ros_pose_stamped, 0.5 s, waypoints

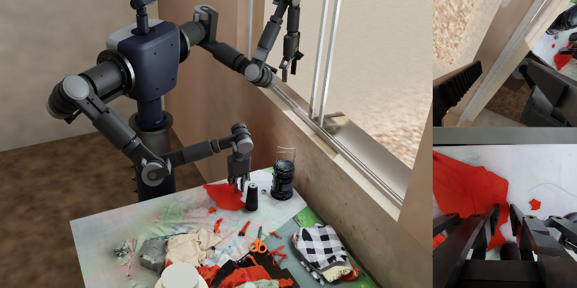R 429 26 24, -8 18 -98, 62 78 9, 19. L 420 418 361, 2 0 -100, 3 -100 0, 74. Camera 1221 -1292 1297, -47 68 -56, 82 57 0
right_pose: {position: {x: 0.4287, y: 0.0258, z: 0.0243}, orientation: {x: -0.323, y: -0.941, z: -0.072, w: 0.070}}
right_gripper: {position: 0.0188}
left_pose: {position: {x: 0.4195, y: 0.4177, z: 0.3606}, orientation: {x: 1.000, y: 0.014, z: 0.008, w: 0.001}}
left_gripper: {position: 0.0742}

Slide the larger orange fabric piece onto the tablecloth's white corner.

right_pose: {position: {x: 0.4302, y: 0.0260, z: 0.0249}, orientation: {x: -0.324, y: -0.941, z: -0.072, w: 0.067}}
right_gripper: {position: 0.0000}
left_pose: {position: {x: 0.4190, y: 0.4168, z: 0.3586}, orientation: {x: 1.000, y: 0.014, z: 0.007, w: 0.001}}
